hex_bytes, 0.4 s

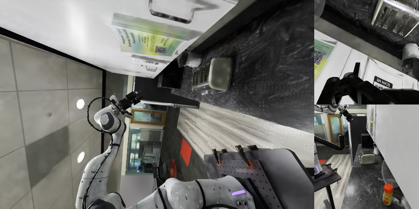R -489 -8 425, 38 81 45, -91 25 32, 87. Camera 631, -81 15 57, 18 98 0

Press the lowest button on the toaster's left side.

8A58F293789C8195F2845
